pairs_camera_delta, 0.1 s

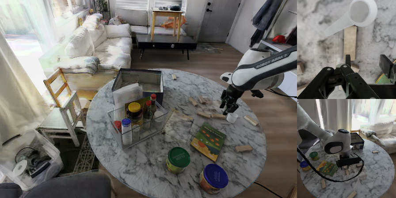R 419 62 804, -8 76 64, -5 64 -76, 52. Camera 609, 6 -77 -63

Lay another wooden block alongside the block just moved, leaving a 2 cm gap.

position x=+0 y=-2 z=+14 rotation rx=-1.6 ry=+2.5 rz=-0.1 grip=+1
